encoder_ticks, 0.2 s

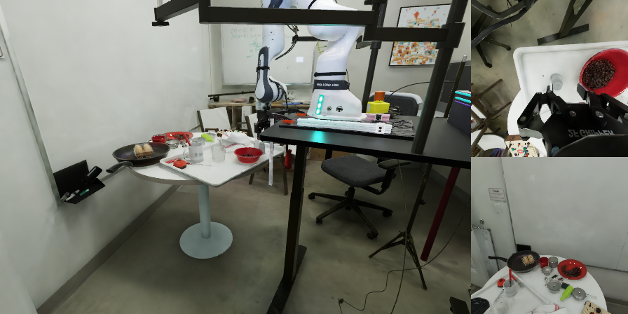R joints -27 52 -1 -137 -9 188 -5, 364 -183 111, -1 1 -100, 23 97 1, 58. Camera -173 1008 473, 49 -80 -35, -86 -52 -1
1737,2635,2031,489,1944,4184,1990,58

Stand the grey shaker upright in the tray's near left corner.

1734,2639,2027,505,1940,4175,1982,58
